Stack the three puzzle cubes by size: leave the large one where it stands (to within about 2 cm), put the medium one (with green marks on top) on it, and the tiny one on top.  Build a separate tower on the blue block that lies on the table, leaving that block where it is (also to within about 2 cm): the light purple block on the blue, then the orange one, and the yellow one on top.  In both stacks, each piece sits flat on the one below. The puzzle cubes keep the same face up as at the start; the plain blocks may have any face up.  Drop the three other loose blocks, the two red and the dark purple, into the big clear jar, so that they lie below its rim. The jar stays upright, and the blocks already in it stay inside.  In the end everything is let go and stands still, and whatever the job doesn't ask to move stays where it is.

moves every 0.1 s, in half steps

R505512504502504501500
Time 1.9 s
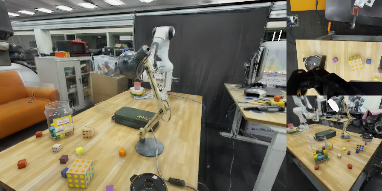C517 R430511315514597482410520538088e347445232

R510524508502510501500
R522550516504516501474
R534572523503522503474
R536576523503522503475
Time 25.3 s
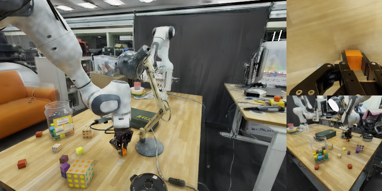C517 R477618395500600500561500580026e412472338

R483428488
R458426475497496501490
R435430461497494503490
R424440452497494503490
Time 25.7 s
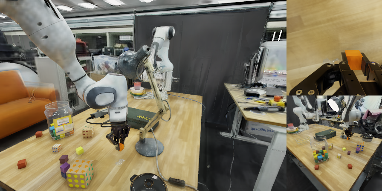C517 R472610393500600501560500580026e408465336

R417446446497492501490
R418448444498492499490
R417448441498490499490
R436456452498492499490
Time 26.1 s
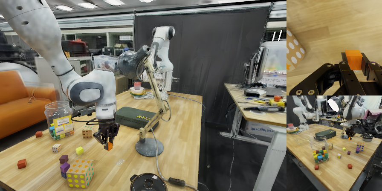C517 R460605387499600500557500582026e402456331

R436452452498492499490
R436448452499490497490
R429444450499488497490
R442452459499490497490
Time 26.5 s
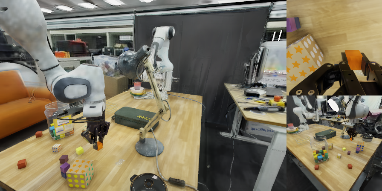C517 R450600381499600500554501584026e397449326

R439454457499490497490
R435458454499492497490
R429460448499492497490
R442464459499494497490
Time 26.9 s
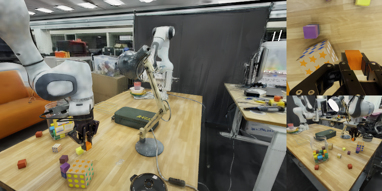C517 R440596375499600500549501587026e392443320

R439474456501496498490
R440484454501496498490
R441492452
R450494461
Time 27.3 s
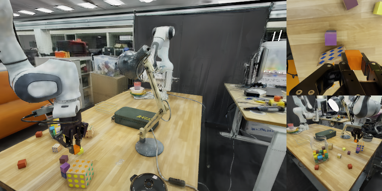C517 R432596368499600499546501589026e389439316

R457500470501498498490
R467506480
R473508486
R478508490
